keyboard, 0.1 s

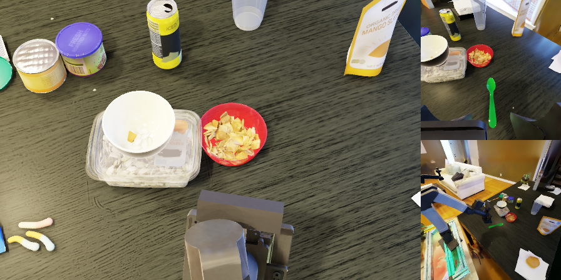R 34 674 238, 16 60 79, 98 -2 -18, 74. Camera 788, 0 84 54, 100 0 0

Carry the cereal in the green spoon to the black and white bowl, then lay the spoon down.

-
